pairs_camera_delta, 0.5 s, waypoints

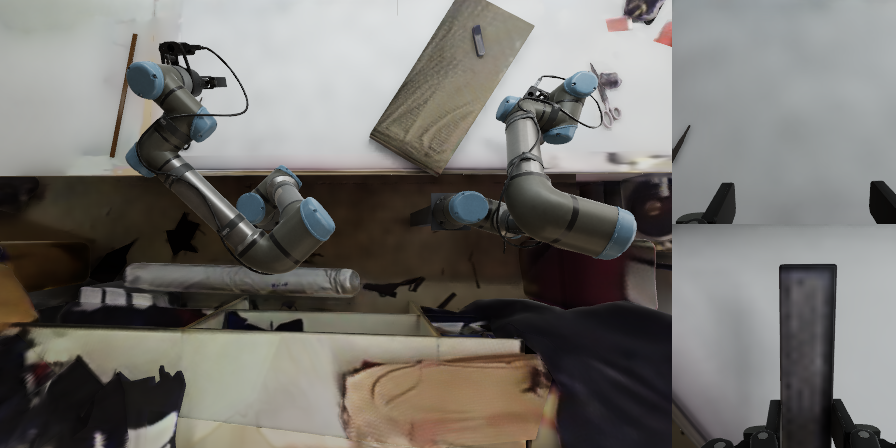R 727 -381 1128, 9 3 100, 57 -82 -2, 34. L -397 -444 913, 8 -44 90, 100 1 -9, 87. Camera 1283, -8 -4 -100

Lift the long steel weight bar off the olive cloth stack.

R: position x=+15 y=+12 z=+13 rotation rx=-0.1 ry=+0.0 rz=+0.0 grip=-33
